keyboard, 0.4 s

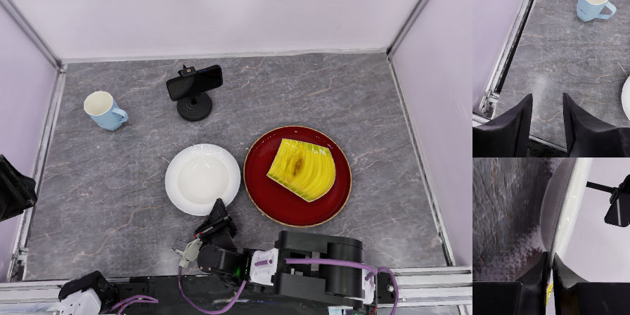R -59 812 208, -41 35 84, -23 -93 28, 5. L -414 543 177, -31 59 75, 92 1 38, 33. Camera 848, -1 92 39, 100 1 0

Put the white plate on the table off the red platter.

R> f2 x5 L> x1
